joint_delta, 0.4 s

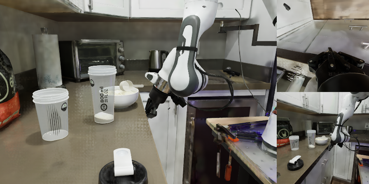R joints -38 29 11 -150 11 207 -41, 449 -250 -68, 40 -22 -89, 2 97 -24, 0. Camera 525 563 270, -6 -97 -25, -100 6 0

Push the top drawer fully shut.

R513523494522497515509499
